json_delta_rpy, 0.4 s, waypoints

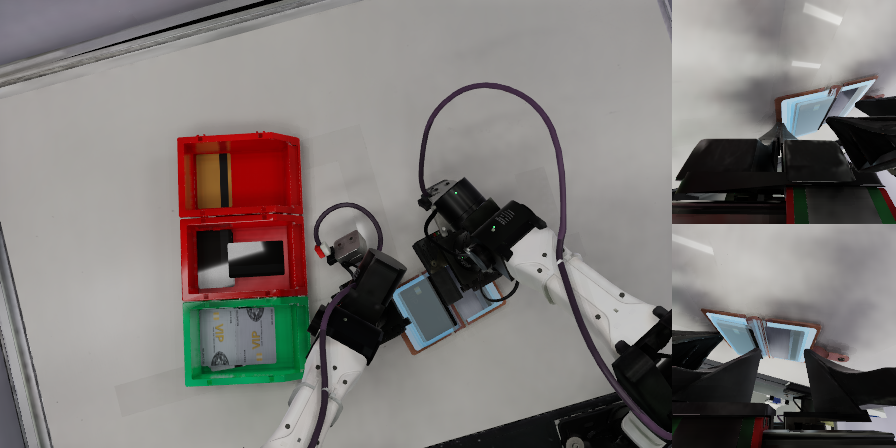R 272 -133 23, -7 17 -98, 22 -96 -18, 68. L 244 -15 15, 7 -33 -94, 21 -92 34, 0. Camera 294 66 1162, 10 -3 -99, -27 -96 0

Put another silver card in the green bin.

{"right": {"position": {"x": -1.0, "y": 14.3, "z": 32.4}, "rotation": {"roll": 11.9, "pitch": 2.6, "yaw": 0.7}}, "left": {"position": {"x": 2.8, "y": -1.9, "z": -8.0}, "rotation": {"roll": -0.2, "pitch": -0.8, "yaw": 0.2}}}
